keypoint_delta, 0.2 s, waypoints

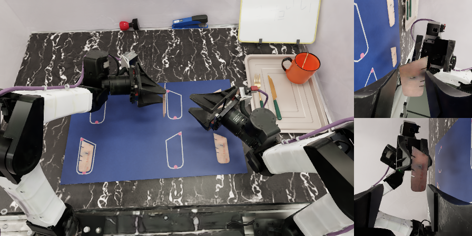R 47 556 321, -70 2 72, 0 100 -2, 68. L -57 581 371, 95 25 20, 24 -97 7, 39. Camera 702, -1 90 44, 100 1 0

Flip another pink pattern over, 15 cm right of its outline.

R500499501500497499501506499 L518495495500472489516466495
